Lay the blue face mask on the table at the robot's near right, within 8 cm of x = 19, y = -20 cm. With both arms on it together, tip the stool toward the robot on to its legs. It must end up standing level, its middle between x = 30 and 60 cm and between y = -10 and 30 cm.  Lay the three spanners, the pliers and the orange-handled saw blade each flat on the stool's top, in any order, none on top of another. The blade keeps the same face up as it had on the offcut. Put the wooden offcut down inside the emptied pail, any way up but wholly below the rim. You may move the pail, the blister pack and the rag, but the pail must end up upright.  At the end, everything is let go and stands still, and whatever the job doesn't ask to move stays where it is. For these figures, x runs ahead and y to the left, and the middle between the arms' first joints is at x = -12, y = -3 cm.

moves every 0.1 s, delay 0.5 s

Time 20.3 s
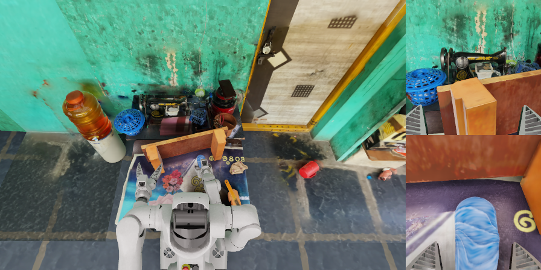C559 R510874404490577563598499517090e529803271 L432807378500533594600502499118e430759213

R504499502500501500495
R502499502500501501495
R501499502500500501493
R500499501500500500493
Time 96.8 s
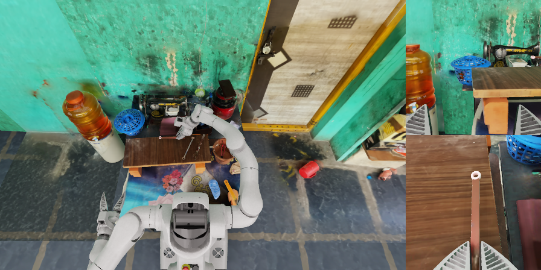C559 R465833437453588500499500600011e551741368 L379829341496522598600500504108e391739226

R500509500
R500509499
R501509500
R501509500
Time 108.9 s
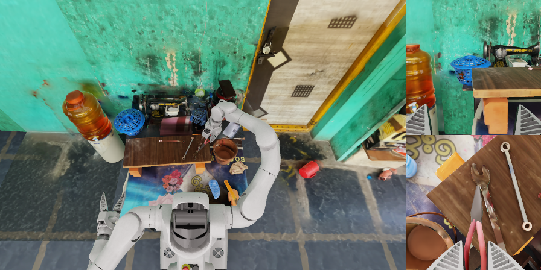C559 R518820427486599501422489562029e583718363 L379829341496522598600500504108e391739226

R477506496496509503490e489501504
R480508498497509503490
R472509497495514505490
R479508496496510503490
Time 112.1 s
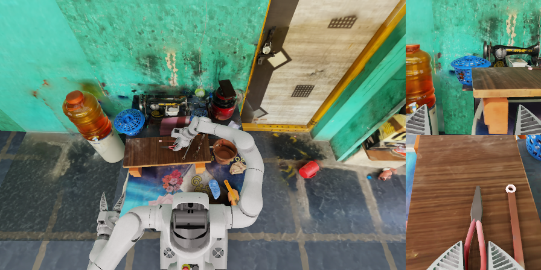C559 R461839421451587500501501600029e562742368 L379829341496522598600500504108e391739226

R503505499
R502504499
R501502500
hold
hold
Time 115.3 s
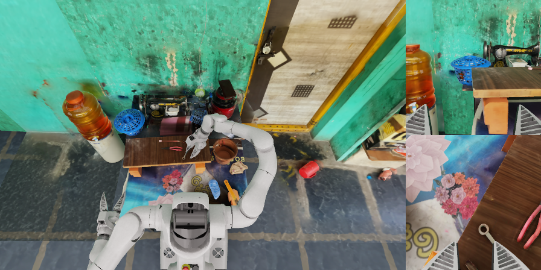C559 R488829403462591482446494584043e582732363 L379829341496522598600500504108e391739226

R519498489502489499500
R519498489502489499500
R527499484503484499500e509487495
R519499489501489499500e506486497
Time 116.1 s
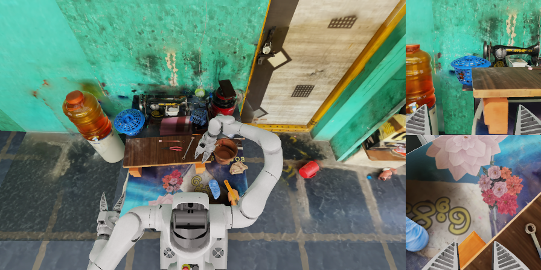C559 R506830392474593475419493558043e590729359 L379829341496522598600500504108e391739226

R526505485502484499500e506488495
R518503488501489499500e502485498
R516500492503488500500
R523505487503484499500
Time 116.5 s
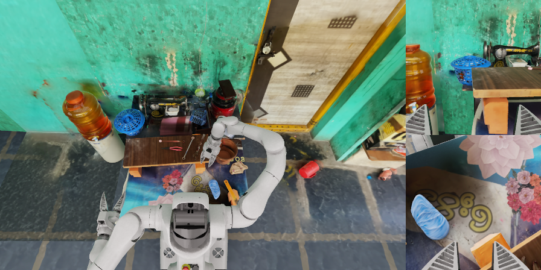C559 R516830386480594473409492540043e593726357 L379829341496522598600500504108e391739226

R517504488501489499500
R517505488502489500500
R524509485503485500500e508495493
R518506487501489500500e505494496
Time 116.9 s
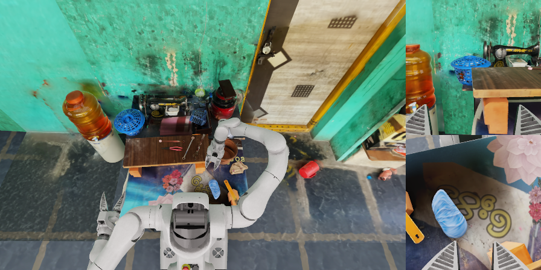C559 R524833382486595472403493525043e595723356 L379829341496522598600500504108e391739226

R517505489502488499500
R524510486503484499500
R517507487501489500500
R516506487501490500500
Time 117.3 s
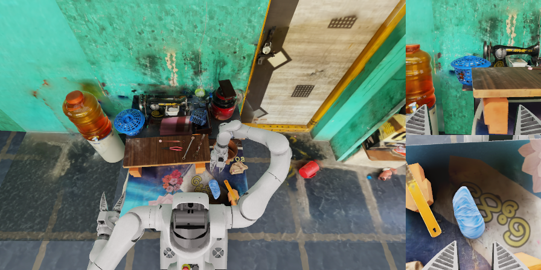C559 R535837375494596473400494503043e598723354 L379829341496522598600500504108e391739226

R519509487501488499500
R517508485501489499500
R509505490500494500500
R507504492500495501500
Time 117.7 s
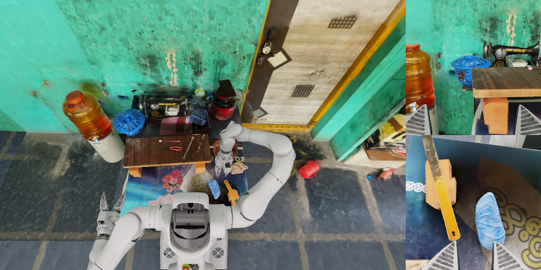C559 R542840371500597475401496485043e601722351 L379829341496522598600500504108e391739226

R509505493501494500500
R508504492500494500500
R506503493500495500500
R505503495500497500500
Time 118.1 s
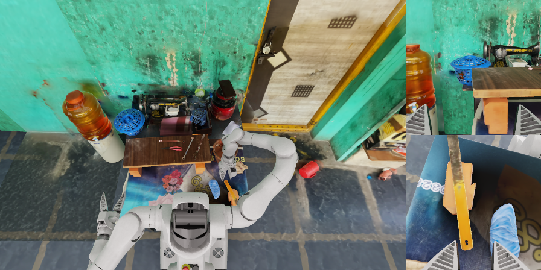C559 R549843367505597478404498471043e604724349 L379829341496522598600500504108e391739226

R504502495500498500500
R504502495500497500500
R504502496
R503502496500498500500
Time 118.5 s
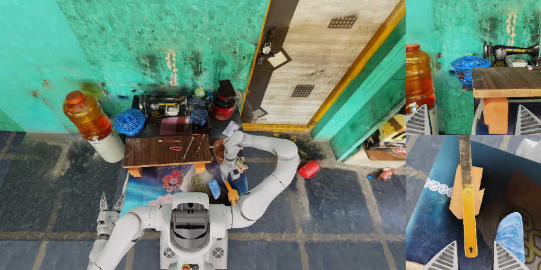C559 R553845365507598479407499463043e606725347 L379829341496522598600500504108e391739226

R503502496500497500500
R502501496
R500500498e503505497
hold
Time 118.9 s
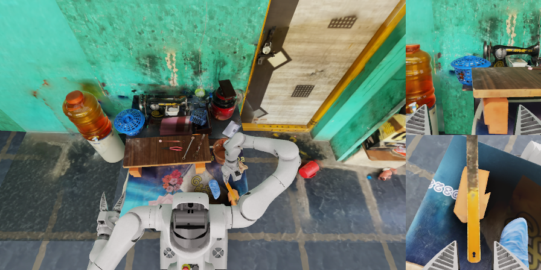C559 R555846363508598480408499460043e607725346 L379829341496522598600500504108e391739226

hold
R498499500
R498499500
R498499501
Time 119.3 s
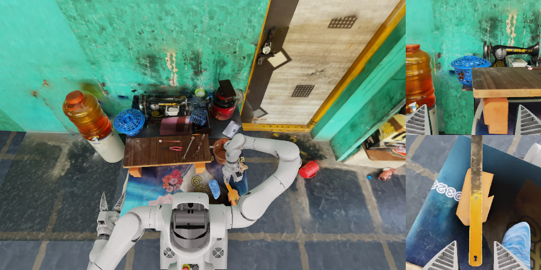C559 R556846363509598480410500457043e607726345 L379829341496522598600500504108e391739226

hold
hold
hold
hold
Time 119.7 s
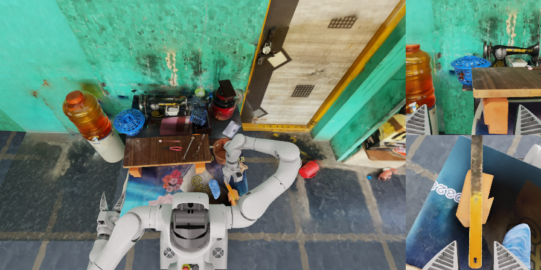C559 R556846362509598480410499457043e608727345 L379829341496522598600500504108e391739226

R500515499500500500496
R500530498
R500537497
R500536496
R501536495
R501531495e499522498
R501526495e500520496
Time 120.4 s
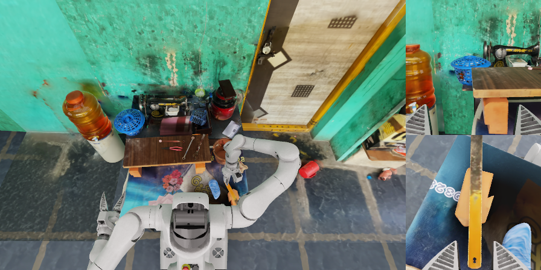C559 R556852362509598480410499457039e607730345 L379829341496522598600500504108e391739226

R503516495
R502506497
R500501502501501500460
R500501502501501500460
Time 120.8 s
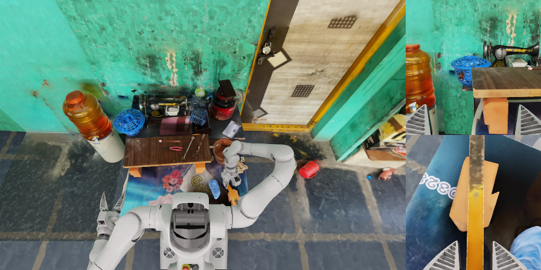C559 R556865361508598480410499457039e606737346 L379829341496522598600500504108e391739226

R500500502500501500477
R500500502500500500477
R500500501500500500477
R499485501
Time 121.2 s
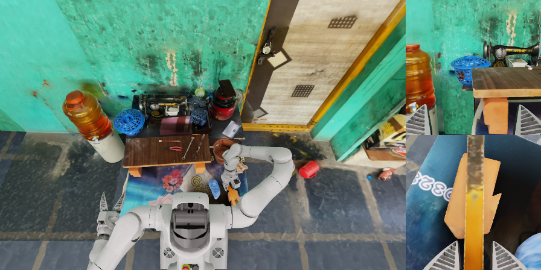C559 R556869359509598480409499457024e606741345 L379829341496522598600500504108e391739226

R498469502
R494453504
R491445506
R490442508
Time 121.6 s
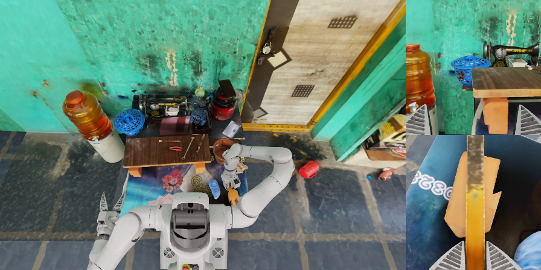C559 R556869360509598480409499458024e606740345 L379829341496522598600500504108e391739226

R491441509
R496464506
R501488504
R502499499
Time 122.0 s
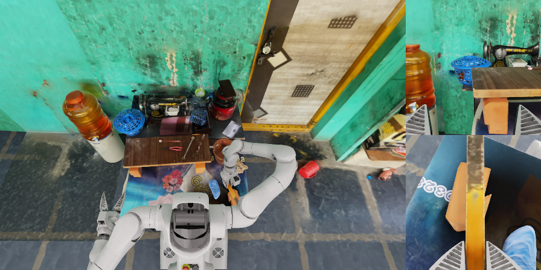C559 R554855360508598479409499459024e607734345 L379829341496522598600500504108e391739226

R502500498
R502500498
R502500497
R501499498
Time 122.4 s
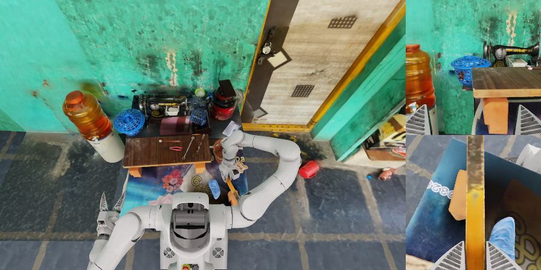C559 R550838363508598480409499458024e606724346 L379829341496522598600500504108e391739226

hold
hold
hold
hold
R486499505500508500490
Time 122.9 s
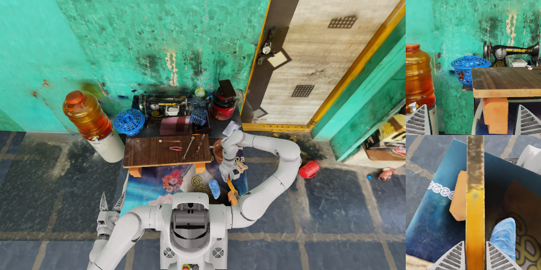C559 R551837363508598480409499458024e606724346 L379829341496522598600500504108e391739226

R471499510500516500490
R480500511501512500490
R480500511501512499490
R471499513501517499490e485489513
R479500511501512500490e488488510
R479499513502512500490
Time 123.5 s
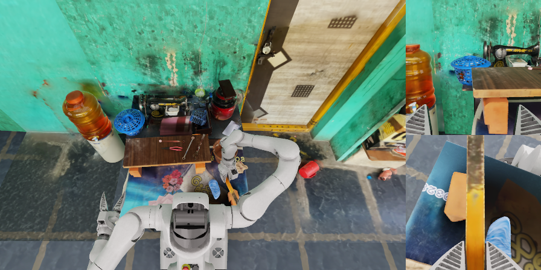C559 R547837363507597478406498465024e605723347 L379829341496522598600500504108e391739226

R470498514501517500490
R479499512501512500490
R478500512501512500490
R469499513500517500490e483494511
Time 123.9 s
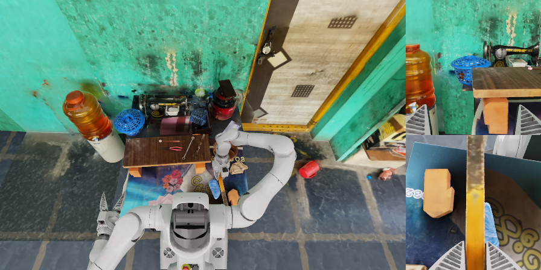C559 R537837366503597477401499483024e601721352 L379829341496522598600500504108e391739226

R479500511501511499490e485492509
R480500513502511499490
R470498513501517500490
R477499511501512500490
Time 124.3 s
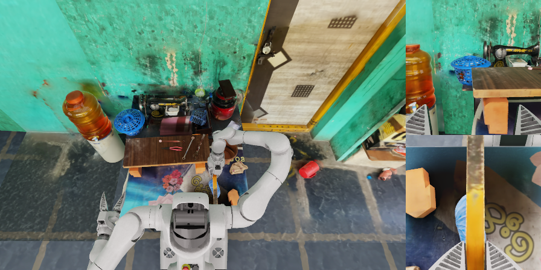C559 R527836370498597478400499504024e596719355 L379829341496522598600500504108e391739226

R477500511501512500490
R468499513500517501490
R477500511501512500490
R478501511501512500490
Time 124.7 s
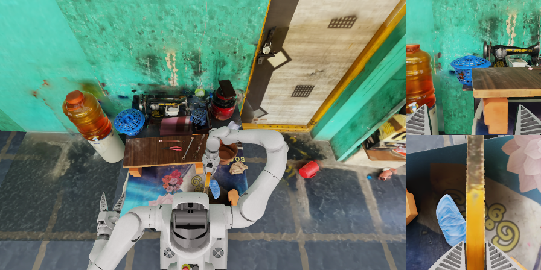C559 R518836373495597478402500521024e591717358 L379829341496522598600500504108e391739226

R468499513500517500490
R477499510501512500490
R478500510501512500490
R469499512500517501490
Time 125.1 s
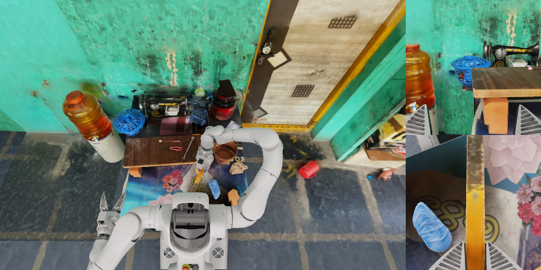C559 R507835377491598480409500541024e586718361 L379829341496522598600500504108e391739226

R477500510501512500490
R478501509501512499490
R469499512500517500490
R478500510500511500490
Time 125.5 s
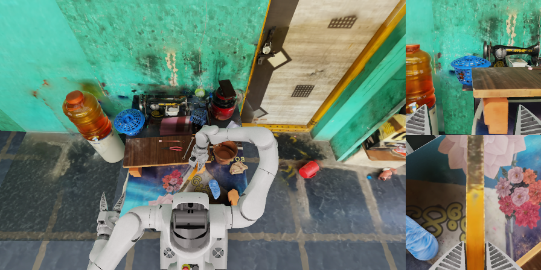C559 R498834380488598482418501558024e580719364 L379829341496522598600500504108e391739226

R479500510501512500490
R469498512501517500490
R478500509501512500490
R478501509500512500490e483515503
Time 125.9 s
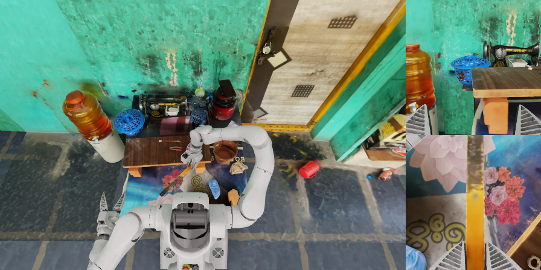C559 R486834384484598485433501574024e573720366 L379829341496522598600500504108e391739226

R470499512500517500490e475519504
R480502508500512500490
R480503507500512500490
R470499512500517500490
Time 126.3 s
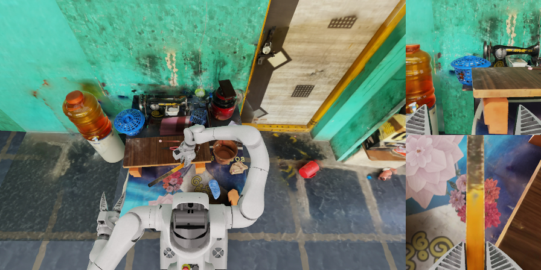C559 R478834387482598488446500584024e565723368 L379829341496522598600500504108e391739226

R478500508500512499490
R479502507500512499490
R473500510500516500490
R479501507500512500490
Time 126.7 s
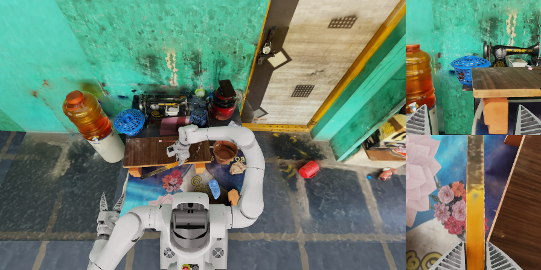C559 R469833390480598491461500592024e559727369 L379829341496522598600500504108e391739226

R488509507500506500490
R492512511500504500490
R493512512500504500490
R495510508
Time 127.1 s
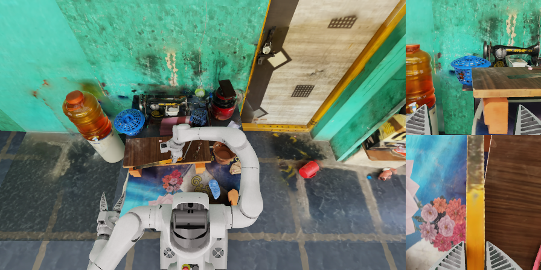C559 R458832395479598496483500599024e548732369 L379829341496522598600500504108e391739226

R498509506
R500509506
R500508506
R500506504
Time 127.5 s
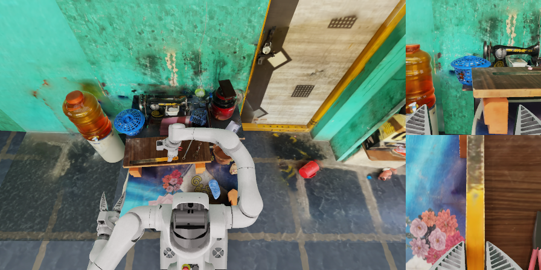C559 R454835398479598497490500599024e542735368 L379829341496522598600500504108e391739226

R500505504
R501506505
R500506505
R500505504
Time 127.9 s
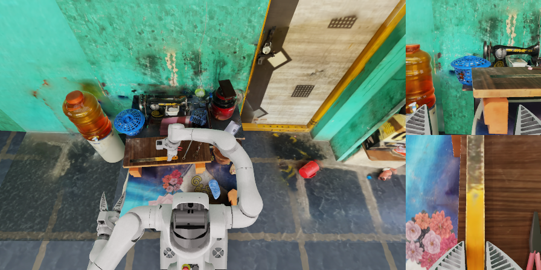C559 R453839401479598497491501600024e539738367 L379829341496522598600500504108e391739226

R500503502
R501502501
R501502502
R501502502
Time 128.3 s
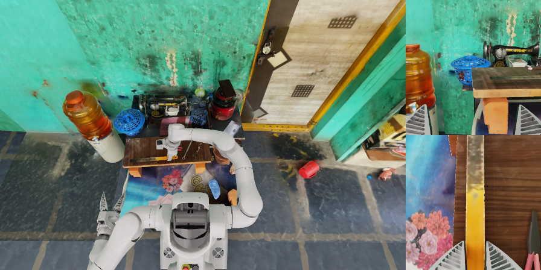C559 R453840402478598497491501600024e539739367 L379829341496522598600500504108e391739226

R501501502
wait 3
R500500500500501500517
R500500500500501500517
R500500500500500500515
hold
hold
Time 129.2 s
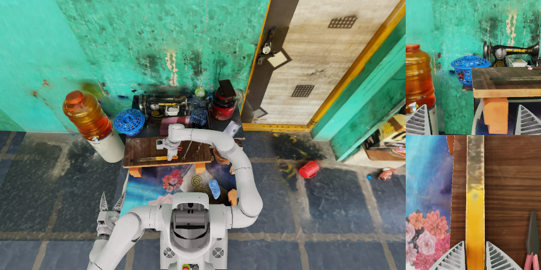C559 R453841403479598498491500600024e538739367 L379829341496522598600500504108e391739226

hold
hold
R507480490
R514460480500498500500
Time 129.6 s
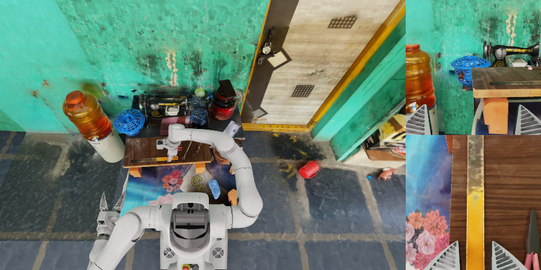C559 R453841403479598498491500600038e539738367 L379829341496522598600500504108e391739226

R526468484500492500500
R534484490500488501500
R531493492500489501500
R530495492500488501500
R534497490499485501500
R529497492499488501500
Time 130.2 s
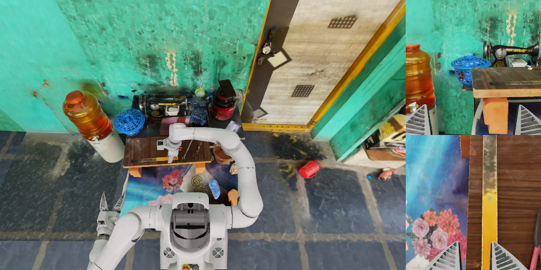C559 R457832396478597495486502599038e546733368 L379829341496522598600500504108e391739226

R528497492499488501500e530497495
R532498489499486501500e532499494
R528500489499489501500
R528499489499488501500
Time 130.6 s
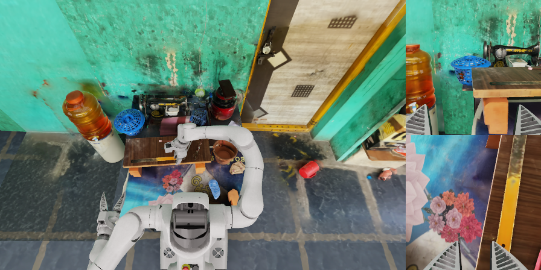C559 R470830391478597490467503594038e560728369 L379829341496522598600500504108e391739226

R533499488499485501500
R528498491499488501500
R528498491499488501500
R533499488499486501500
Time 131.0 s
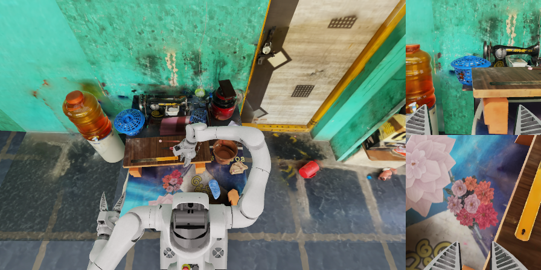C559 R481830387479597485451503587038e572726367 L379829341496522598600500504108e391739226

R528498489499488501500
R527499490499488501500
R532501488499486501500
R528501489499488501500
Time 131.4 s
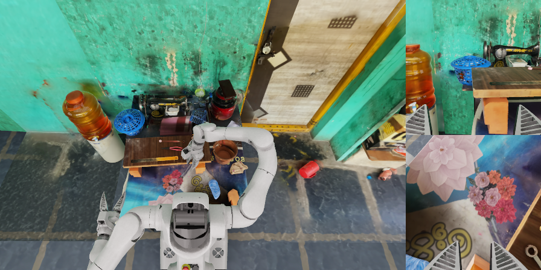C559 R492829383481596480437504578038e581724364 L379829341496522598600500504108e391739226

R528502489499488501500
R532505488498486501500e514492490
R528505489498488501500e510489492
R526503494500488502500
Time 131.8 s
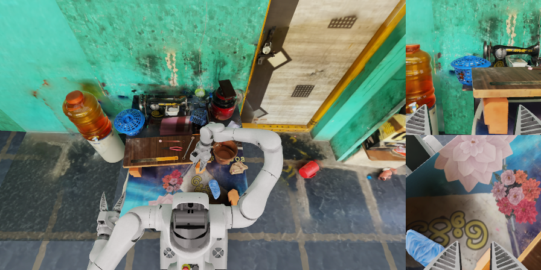C559 R504829378484596475424504565038e589724360 L379829341496522598600500504108e391739226

R530506491500486502500
R528507490499488501500
R528510489499488501500e506495495
R532514488499487501500e505494495
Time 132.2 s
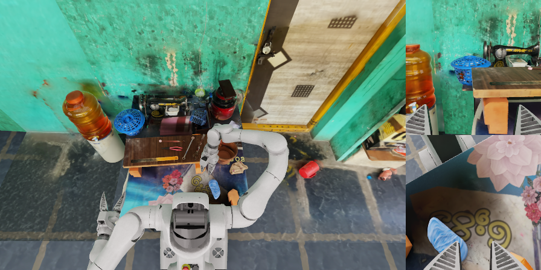C559 R517831372488594469412505548038e596723356 L379829341496522598600500504108e391739226

R526509493500488501500
R526510491499488501511
R529514488498487501511
R528515487498488501506e503502497
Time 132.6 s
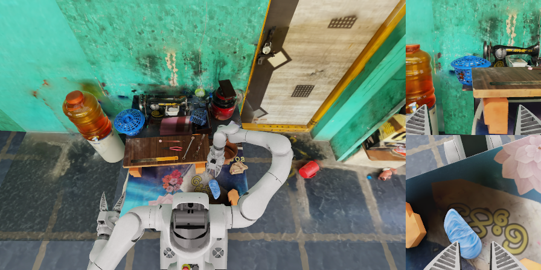C559 R527834368492594467406503533038e599723353 L379829341496522598600500504108e391739226

R528516487498488501521e503501497
R528514490499487501520
R526514489499488501511
R517510490498493501500
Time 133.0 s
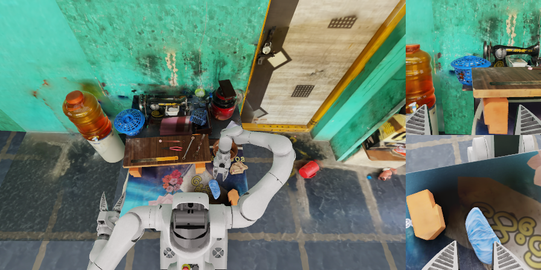C559 R540839364498594465401502512047e601723351 L379829341496522598600500504108e391739226

R514508491498495500520
R515508493499494500520
R514508493499494501511
R511507494499496501500
